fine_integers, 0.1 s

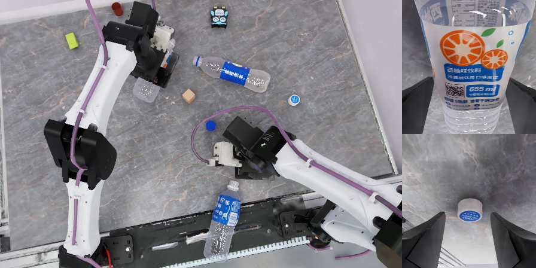R 180 -183 21, -2 -2 -100, 98 -17 -2, 56. L 470 104 27, 18 -10 -98, -54 -84 -1, 85. Camera 145 -5 753, 19 -2 -98, -14 -99 0
18034,-18332,2066,24038,20199,-460,5610,47012,10387,2652,29546,-8661,3070,8539

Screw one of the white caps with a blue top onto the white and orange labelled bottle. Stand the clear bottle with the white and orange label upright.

18244,-18101,1500,24171,20017,-178,5594,46965,9960,2053,29610,-8496,2820,8540
